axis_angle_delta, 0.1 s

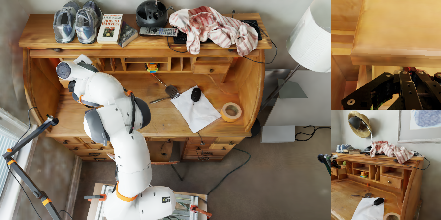R 678 437 209, 58 11 -81, -18 98 0, 6. Camera -31 -91 1218, 45 5 -89, 11 -99 0

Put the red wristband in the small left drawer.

position: -0.1 0.6 -0.7; rotation: -0.72 0.34 0.60 0.3; gripper: 0.0
